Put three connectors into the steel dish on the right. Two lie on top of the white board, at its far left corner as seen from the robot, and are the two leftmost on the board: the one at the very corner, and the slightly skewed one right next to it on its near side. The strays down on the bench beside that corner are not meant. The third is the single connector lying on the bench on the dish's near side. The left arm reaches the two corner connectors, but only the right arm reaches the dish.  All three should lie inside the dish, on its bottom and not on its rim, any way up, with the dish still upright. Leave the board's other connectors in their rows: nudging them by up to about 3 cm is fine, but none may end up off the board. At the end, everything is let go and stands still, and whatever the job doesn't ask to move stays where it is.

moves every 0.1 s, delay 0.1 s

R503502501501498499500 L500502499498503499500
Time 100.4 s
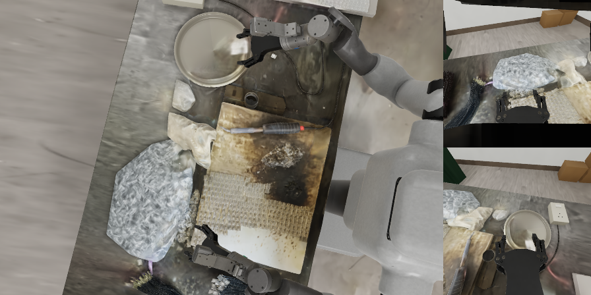C586 R515797347419559500498498600072e634789314 L481802211425559531537498593072e594790155

R506505501502496497500 L500503499496507498500
R511510503503492494494 L500506497493512497494
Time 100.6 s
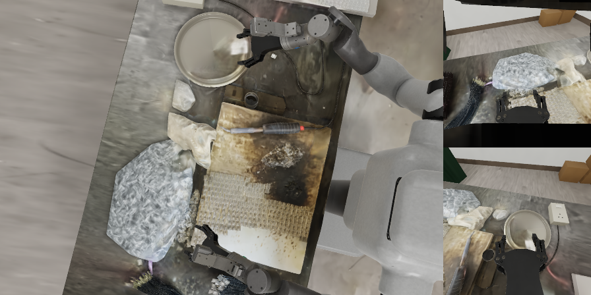C586 R515797347420559499496497600072e634788316 L482802211427560533540499591072e593789152

R514513503505489492494 L500508495491517496494e473468451
R519516506507486490490 L500511491488520495491e467455444
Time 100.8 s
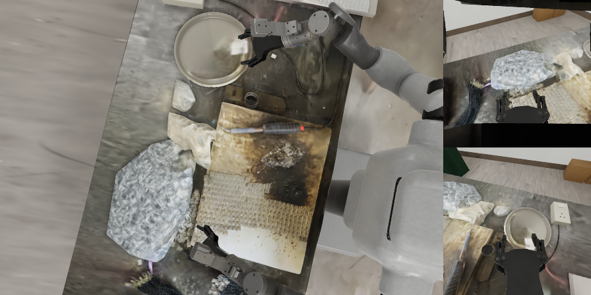C586 R517799348422563495489495599069e636786320 L482803211432563538550502586069e588785145

R522519505507484489493 L499513488486521496494
R524520507507483488490 L499513490487522495492
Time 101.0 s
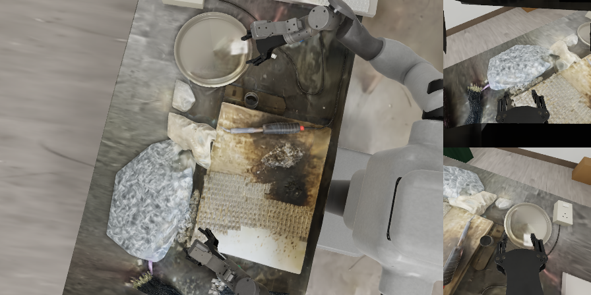C586 R521802348428568490477491597063e639782327 L483806210441569542563507577064e581776135

R524520506507483487493 L499514490487522495495
R524520508508484487489 L497512489486522496492
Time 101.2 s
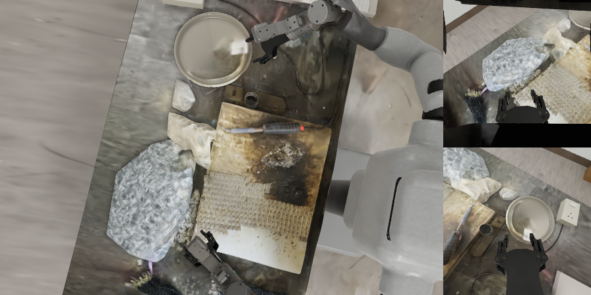C586 R526806349436575484464489593057e641776334 L483809209451575545576511564059e574766128

R525521507508483488492e508460536 L499512491487522495495e467462492
R526522507507483488489e507457535 L498510492487521495492
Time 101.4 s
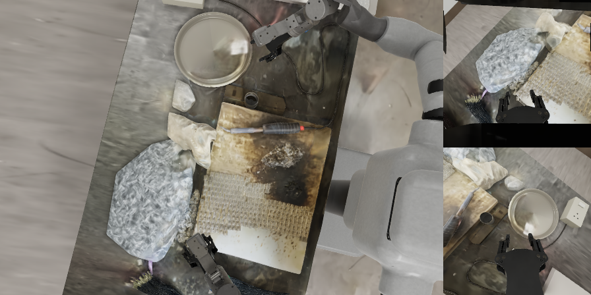C586 R531809350444581481452488587050e642770341 L483812208462581545586513549055e568758126

R529525511509483487493 L497511491487522495494
R525525507508483487490 L498509494488522495492
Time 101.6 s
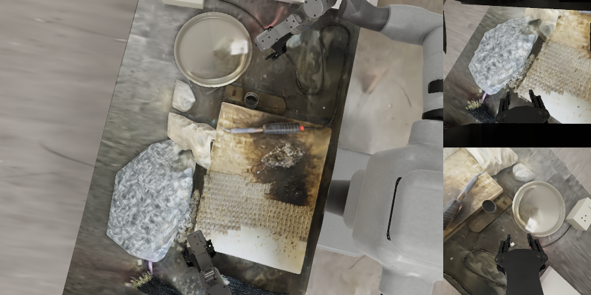C586 R536813351454586479440488579044e644762348 L484814206472586542593514533050e562752126

R522524506507483487493 L498509495488521495495
R516520505507484489490e484468521 L498509498488522495492
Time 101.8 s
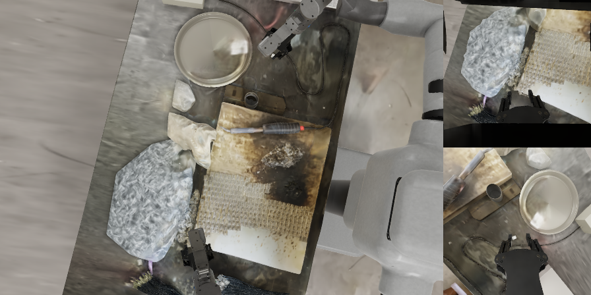C586 R541819352466591478429490570038e642756352 L484816204482591538598513516046e556750129

R512518505507486490494e482470519 L498509498489521495494
R511518507507487491500 L499511498490519495500
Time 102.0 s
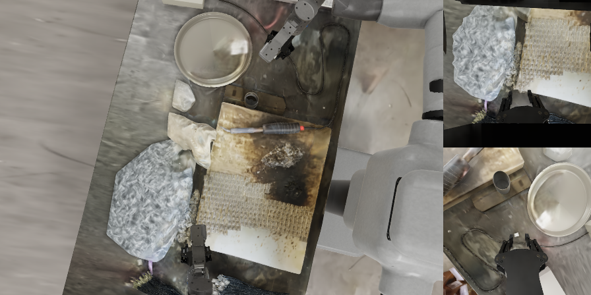C586 R544823353475595479421493561032e639751355 L484819204491594532599510498041e551748132

R507518503505489492500 L499515496491517496500
R503516501503491494500 L499514498492514496500e481489515
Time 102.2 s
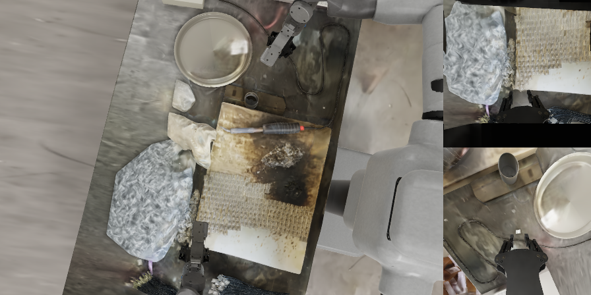C586 R547827354484597482416496553031e636749357 L484821203498597526598506484039e546747136

R500513499502493496500e485496504 L500512499494511497500e483486513
R499510500502495497500e487491505 L498508498495508499500
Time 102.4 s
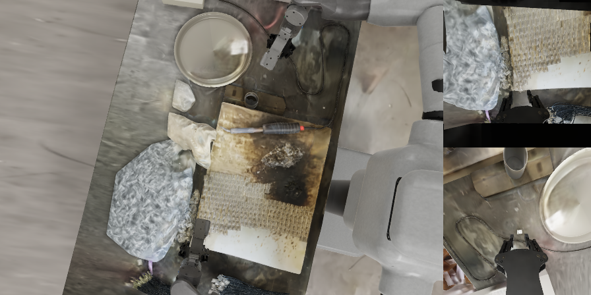C586 R547830354489598483412498548031e633750357 L484824203503598521597502474039e543746139

R500508503503496497500 L499507498496505499500
R499504502 L500504500498502499500
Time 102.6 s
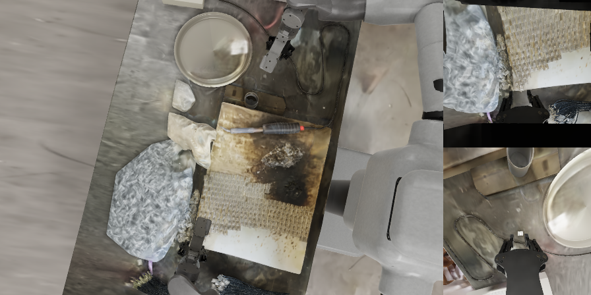C586 R547832354492598484411500545031e630748358 L483826202505598517595501469039e541744141

Le497495501
Le498495500
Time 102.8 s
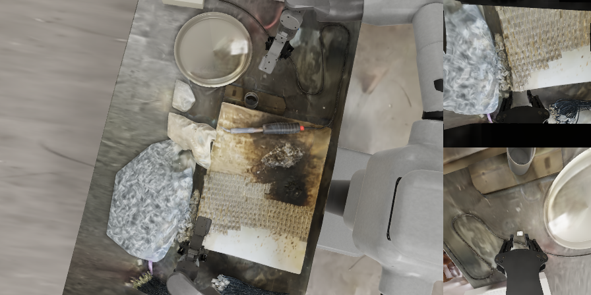C586 R547833354492599485410500544031e629749358 L484826202506598517595500468039e540744142

hold
hold
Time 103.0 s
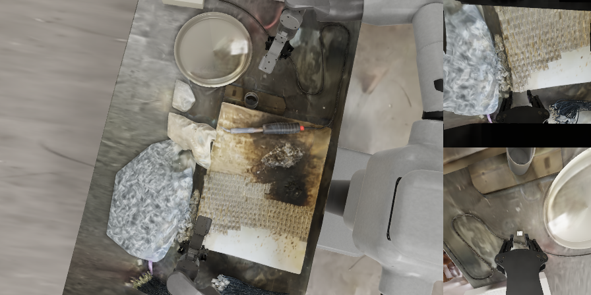C586 R547833354492599485410500544031e629749358 L484826203506598516595500468039e540743142

hold
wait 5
L500502501
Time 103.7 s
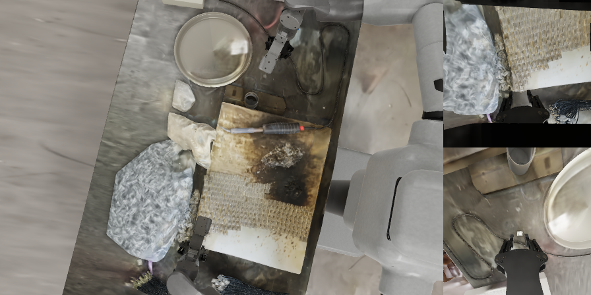C586 R547833354493599485410500544031e629749358 L484826202506599516595500468039e540743142

L500504501
L501505502
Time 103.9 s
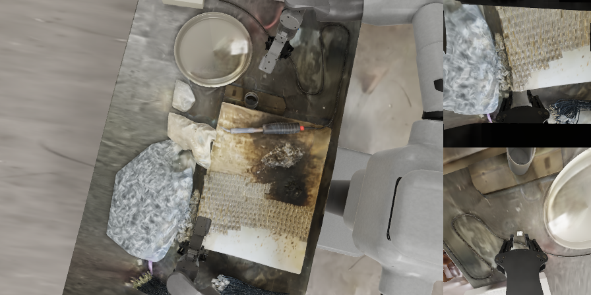C586 R547833354493599485410500544031e629749358 L483827202505599516595500469039e540743142

L501506504e496492503
L501506503e495490503
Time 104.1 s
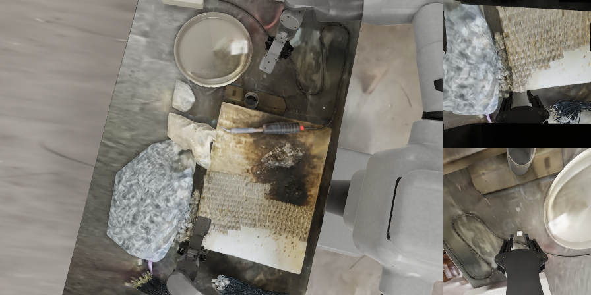C586 R547833354493599485410500544031e629749358 L483828202505598517595500469039e540743142

L499505500
L500505501
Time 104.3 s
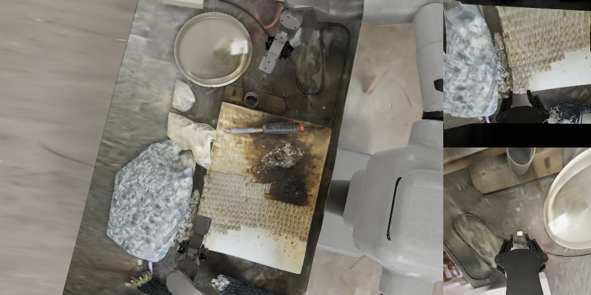C586 R547833354493599485410500544031e629749358 L483829202505599516595500469039e539741143

L501504502
L501504502
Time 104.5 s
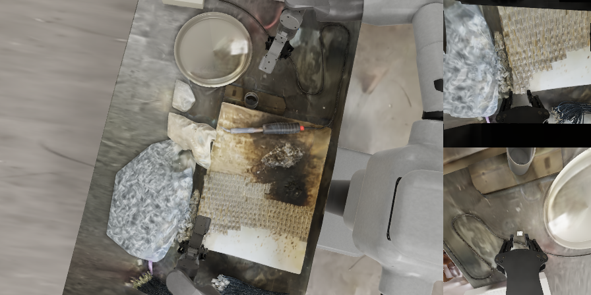C586 R547833354493599485410500544031e629749358 L483830202505599516595500469039e539741143

L501504502e496492502
L502504502e496491502
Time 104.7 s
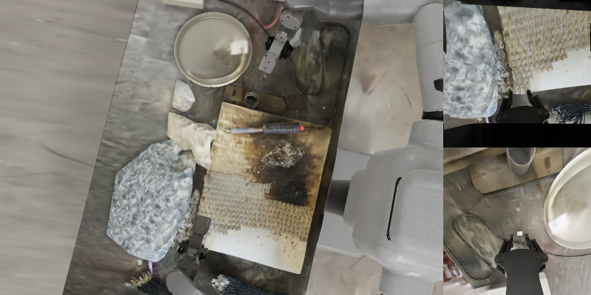C586 R547833354493599485410500544031e629749358 L483830203505598517595500469039e539741143

L500500500500500500500
hold
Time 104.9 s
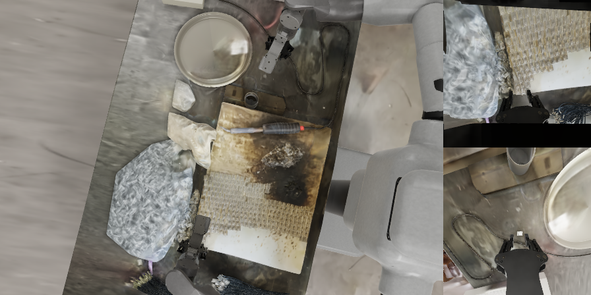C586 R547833354493599485410500544031e629749358 L483830203505598517595500469039e538739143

hold
hold
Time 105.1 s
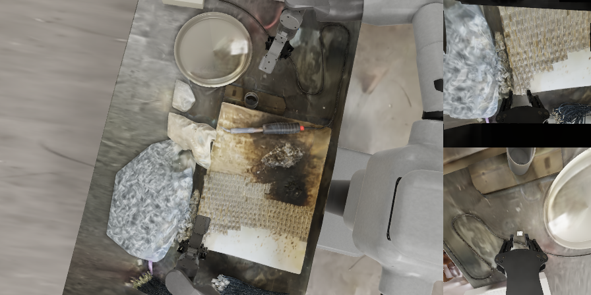C586 R547833354493599485410500544031e629749358 L483830203505598517595500469039e538739143

L500501500500500500494
L500501500500500500494
L500500500500500500493
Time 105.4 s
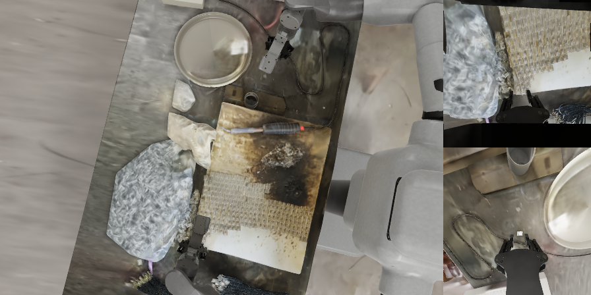C586 R547833354493599485410500544031e629749358 L483830203505598517595500469036e538739143

L501500500500501500495
hold
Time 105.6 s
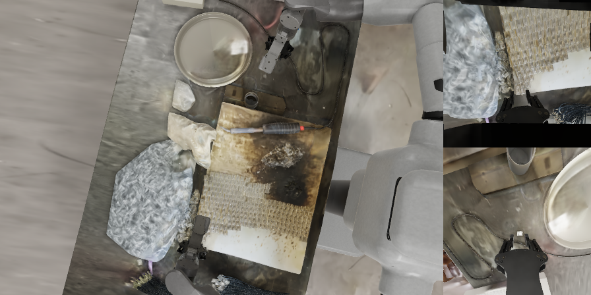C586 R547833354493599485410500544031e629749358 L483830203505598517595500469032e538739143

hold
hold
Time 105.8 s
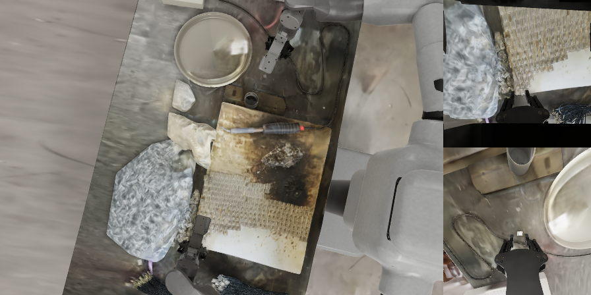C586 R547833354493599485410500544031e629749358 L483830203505598517595500469030e538739143

hold
L500501500500500500494
L500502500500500500494
L500501500500500500488
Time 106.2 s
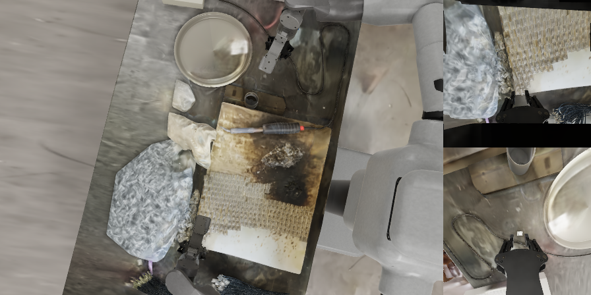C586 R547833354493599485410500544031e629749358 L483830203505598517595501469026e538739143

L500501500500500500488
L501501500500500500488
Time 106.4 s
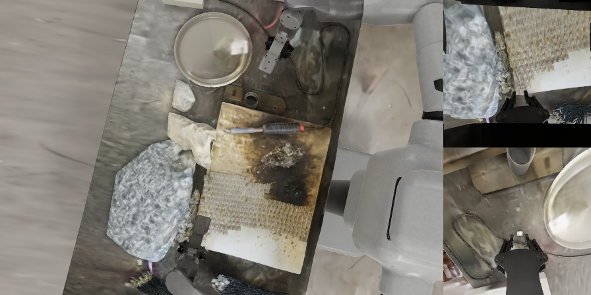C586 R547833354493599485410500544031e629749358 L483831203505598517595501469022e538739143

L501501500500500500494
L501501500500500500494
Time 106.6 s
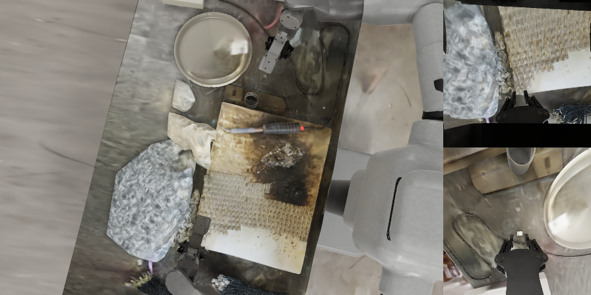C586 R547833354493599485410500544031e629749358 L483831203505598517595501469022e538739143

L501489500500500499494
L501478500500500499504
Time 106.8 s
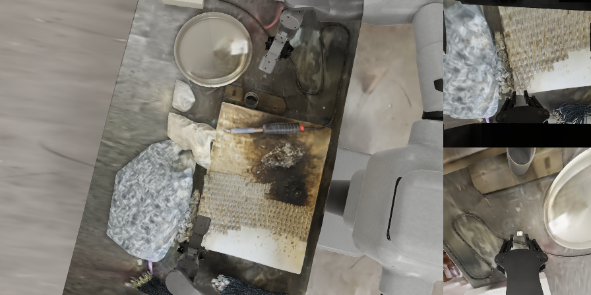C586 R547833354493599485410500544031e629749358 L483830203505598517595500469022e538739143

L497482501
L496492502e499492499
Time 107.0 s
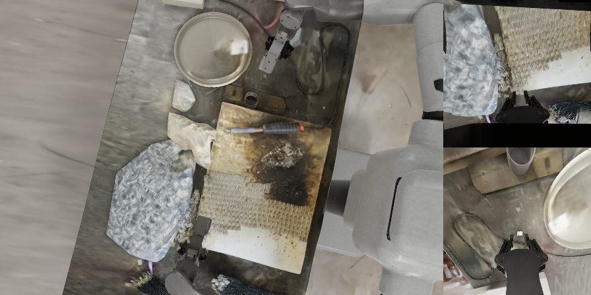C586 R547833354493599485410500544031e629749358 L484826202506598517595499469022e538737142

L499497501e499494500
L498498500
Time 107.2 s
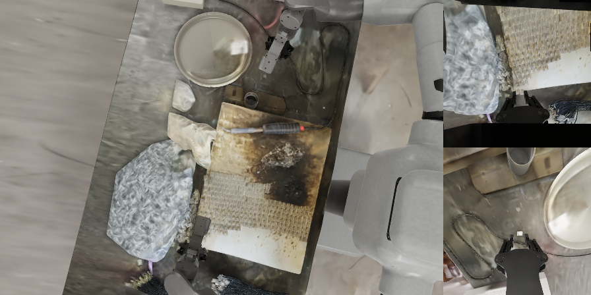C586 R547833354493599485410500544031e629749358 L483826203506598517595499469022e538736142

L498499501
L498499501
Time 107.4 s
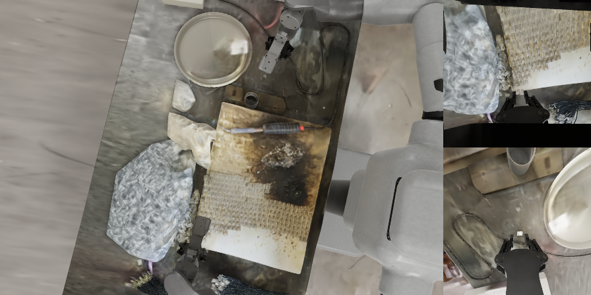C586 R547833354493599485410500544031e629749358 L483825203506598517595500469022e538736142

L498499501
hold
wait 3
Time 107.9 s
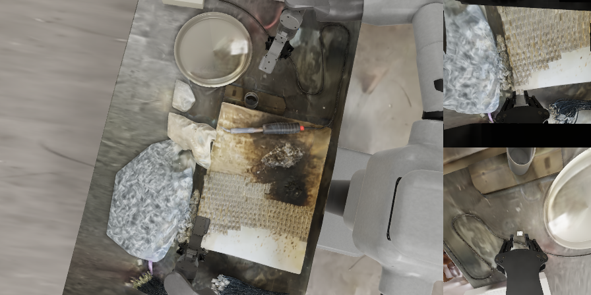C586 R547833354493599485410500544031e629749358 L483825203506598517595500469022e538736142

hold
R499503500
R499505501500501500500
R499504501
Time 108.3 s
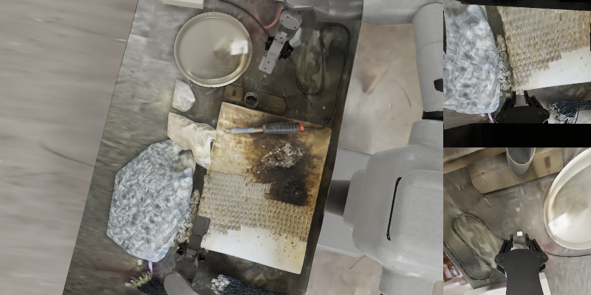C586 R547834354493599485410500544031e629749358 L483825203506598517595500469022e538736142

R499504502e498491504
R499505501500501501500e497490504
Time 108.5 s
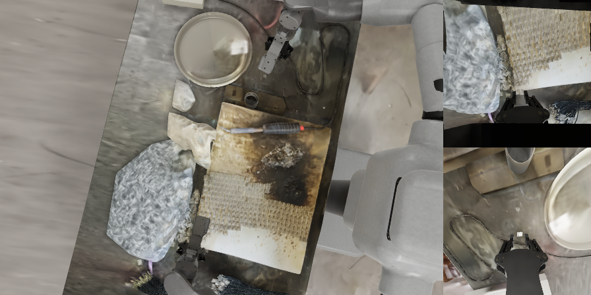C586 R547835354493598484411500545031e629749358 L483825203506598517595500469022e538736142

R500503504
R500504502
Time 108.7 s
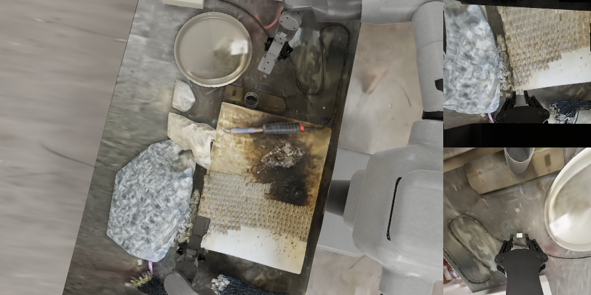C586 R547836354492598484411500545031e628747359 L483825203506598517595500469022e538736142

R499505502
R499505500
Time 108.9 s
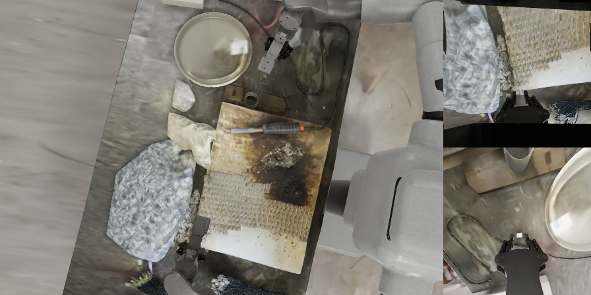C586 R547837355492598484411500545031e628748359 L483825203506598517595500469022e538736142

R499504500e497494503
R499503500e496492503
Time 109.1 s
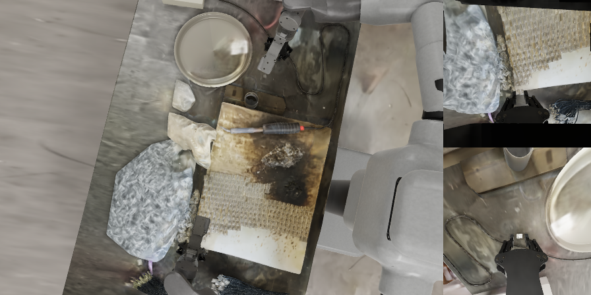C586 R547838354492598484411500545031e628748359 L483825203506598517595500469022e538736142

R500500500
R500500500
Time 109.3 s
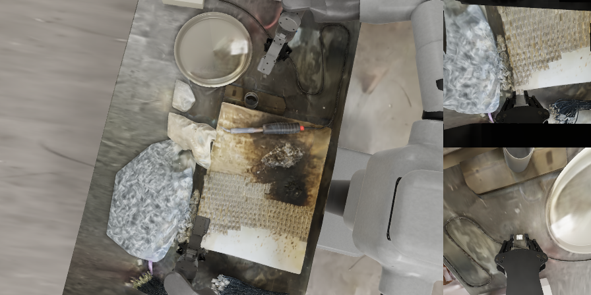C586 R547838354492598484411500545031e627746359 L483825203506598517595500469022e538736142

hold
hold
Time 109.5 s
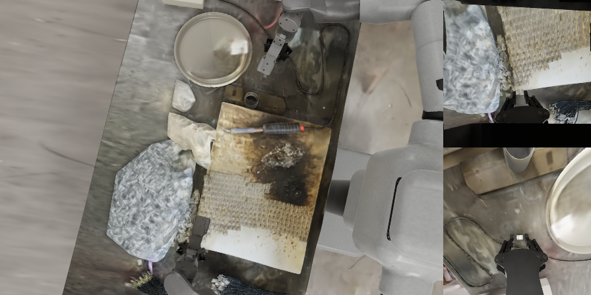C586 R547838354492598484411500545031e627746359 L483825203506598517595500469022e538736142

R500501501500500500494
R500502501500500500494
R500502501500500500488
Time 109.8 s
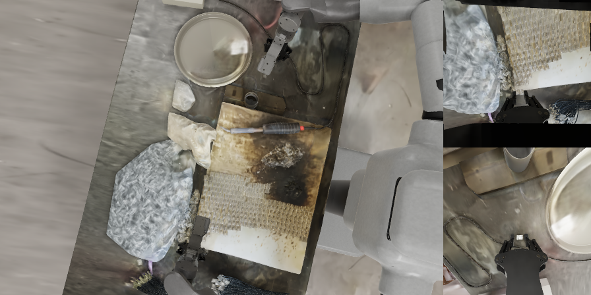C586 R547838354492598484411500545027e627746359 L483825203506598517595500469022e538736142

R500502500500500500488
R500502500500500500488
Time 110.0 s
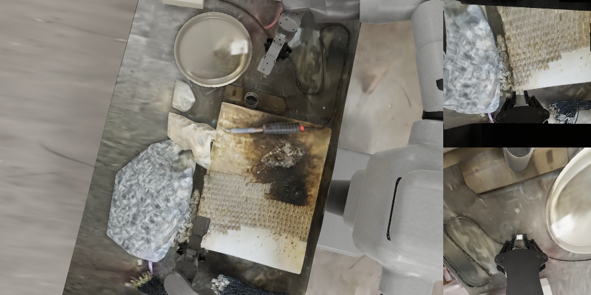C586 R547838354492598484411500545019e627746359 L483825203506598517595500469022e538736142

R500501500500500500491
R500501500500500500492
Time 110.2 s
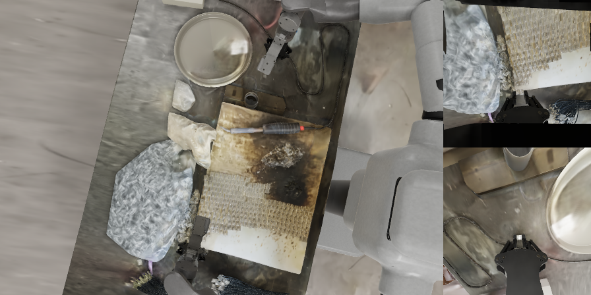C586 R547838354492598484411500545013e627746359 L483825203506598517595500469022e538736142

R500501500500500500495
R500500500500500500495
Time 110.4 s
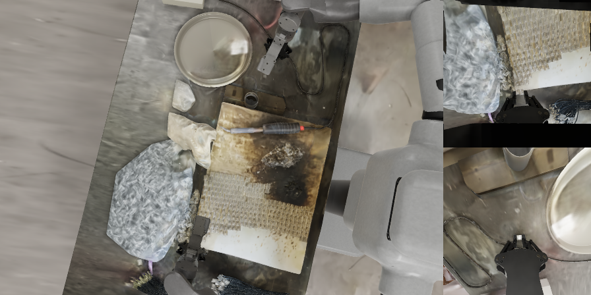C586 R547838354492598484411500545013e627746359 L483825203506598517595500469022e538736142

R500489499500500500504
R500477500
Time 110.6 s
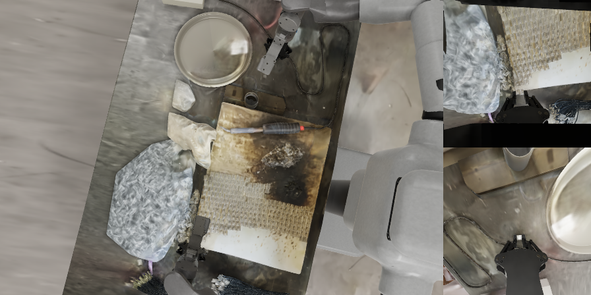C586 R547838354492598484411500545013e627746359 L483825203506598517595500469022e538736142

R499482501e501486505
R498493501e499491503
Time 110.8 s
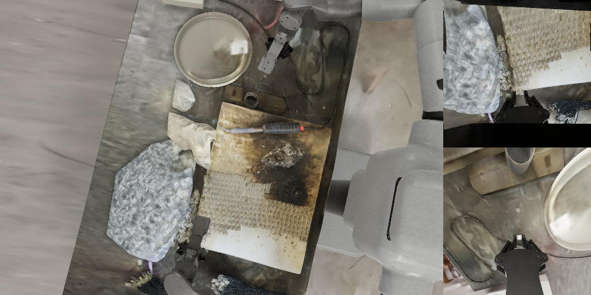C586 R547834354492598484411500545013e628744360 L483825203506598517595500469022e538736142

hold
R499498501
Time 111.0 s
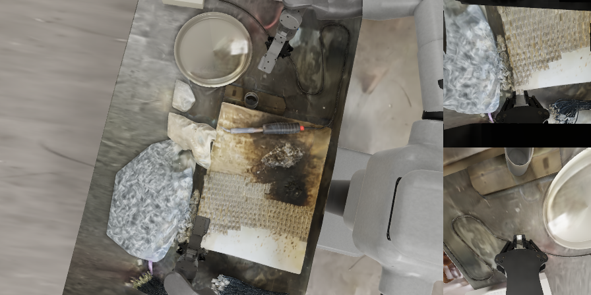C586 R547833354492598484411500545013e628742360 L483825203506598517595500469022e538736142

hold
hold
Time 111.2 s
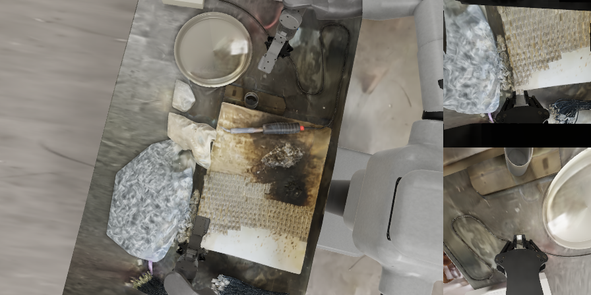C586 R547833354492598484411500545013e628742361 L483825203506598517595500469022e538736142

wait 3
R499494500 L503493506
R499488500 L506487512
R487483501500499500500 L514488532
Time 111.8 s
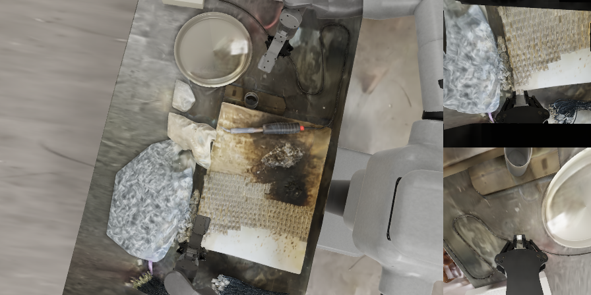C586 R547832354492598484411500545013e627742361 L484824204505598517595500469022e537735143

R477481503 L521492549
R461485503499498502500 L527496562e485498525
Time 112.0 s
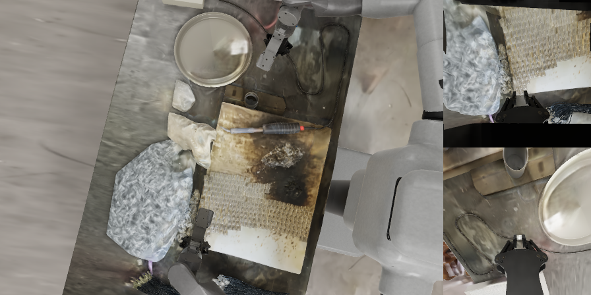C586 R544828355493599484411501545013e625742361 L487822211505598516595500470022e536735145

R453491504e458511493 L527498564e483499531
R448495503e450507490 L528499563
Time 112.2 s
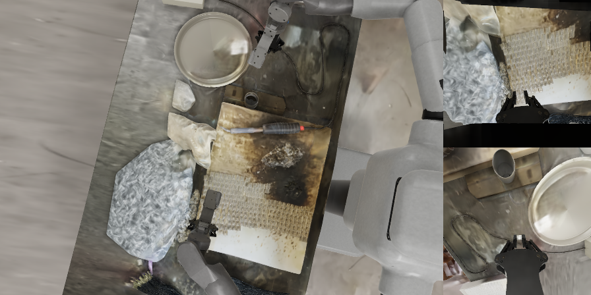C586 R536826356493598484410500543013e619745359 L492821224505598517595500470022e533735150

R447496506501499500500 L529500563499502501500
R451501505500498500500 L529500564
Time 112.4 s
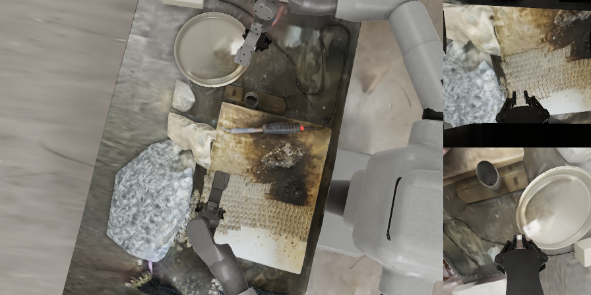C586 R526825358493598484410500543013e609747357 L498821237505599516595500470022e530736158

R455504503 L530500565
R466511504500499500500 L526503559
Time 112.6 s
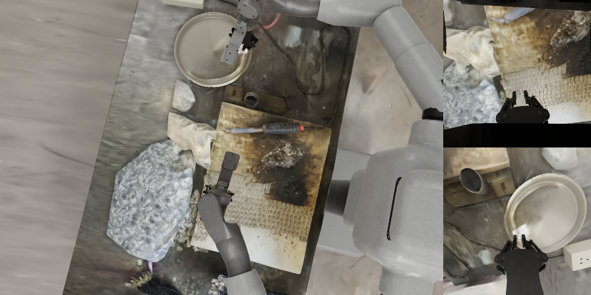C586 R516826359493598484409500542013e598748354 L504821250504599516595501469022e528738167

R473516502 L524506553
R484519501 L517514539
